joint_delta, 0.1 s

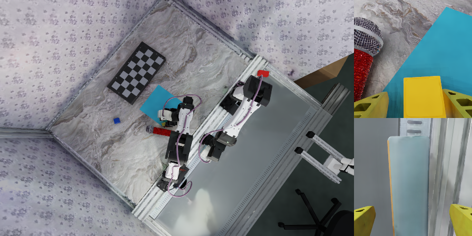R joints 102 97 60 -38 2 7, -64 35 51, -2 26 -97, 100 7 0, 76. L joints -65 122 74 -59 -45 -109, 245 75 26, 55 50 -66, 64 -77 -5, 51. Camera 113 105 1087, 7 -8 -99, -78 -63 0

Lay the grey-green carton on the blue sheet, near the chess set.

R500543470577499496499 L522437580380523555511
